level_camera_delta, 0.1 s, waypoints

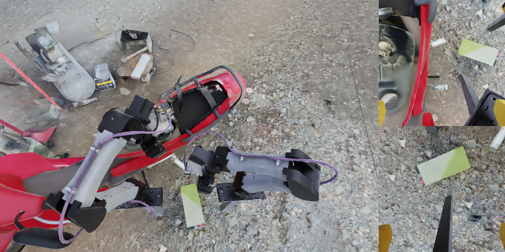R 38 830 228, -25 97 -6, 15 10 98, 93. L -152 636 329, 22 94 26, 50 12 -86, 93. Camera 1467, -2 85 52, 100 3 0

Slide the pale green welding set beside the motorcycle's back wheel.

R492543468498478501500 L522515487502521501500
